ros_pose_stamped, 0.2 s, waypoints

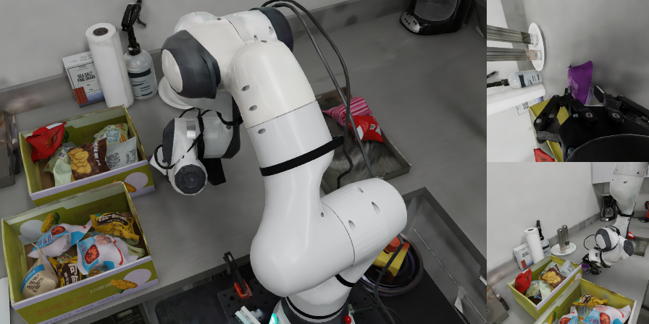R 602 85 34, 73 -10 -67, -67 9 -74, 57. Camera -301 267 1103, 59 -25 -76, -40 -92 -1
pose: {position: {x: 0.6016, y: 0.0852, z: 0.0343}, orientation: {x: -0.602, y: 0.688, z: -0.304, w: 0.268}}
gripper: {position: 0.0568}

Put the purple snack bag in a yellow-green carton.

pose: {position: {x: 0.6003, y: 0.0849, z: 0.0356}, orientation: {x: -0.601, y: 0.689, z: -0.304, w: 0.267}}
gripper: {position: 0.0563}
